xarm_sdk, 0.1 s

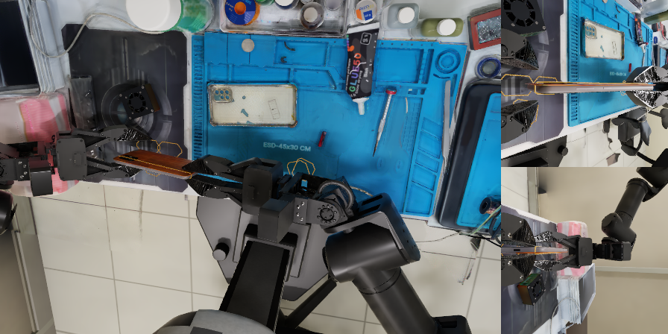R 269 130 117, -9 98 -20, 100 9 0, 8. L 260 247 30, 6 -79 -61, -100 -8 0, 41. Camera 527 -64 733, -34 13 -93, 15 -97 -19
right.set_servo_cartesian([269.3, 129.7, 117.4, 179.1, -78.6, 96.3])
right.set_gripper_position(78)
left.set_servo_cartesian([259.6, 246.9, 30.0, 179.7, -52.2, -85.0])
left.set_gripper_position(378)

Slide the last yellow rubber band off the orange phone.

right.set_servo_cartesian([269.3, 129.7, 117.6, 179.0, -78.5, 96.4])
right.set_gripper_position(0)
left.set_servo_cartesian([258.5, 249.5, 47.0, 179.3, -52.5, -84.6])
left.set_gripper_position(391)
